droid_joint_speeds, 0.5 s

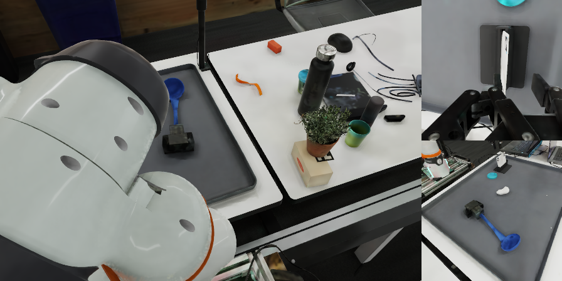R joints 8 -16 39 -156 -7 156 -41, 330 296 149, 27 -1 -96, -96 -4 -27, 41. Camera -207 -11 869, 60 -22 -77, -34 -94 0

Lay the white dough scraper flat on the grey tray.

[-0.01, 0.00, 0.01, 0.00, 0.00, 0.00, 0.00, 0.52]
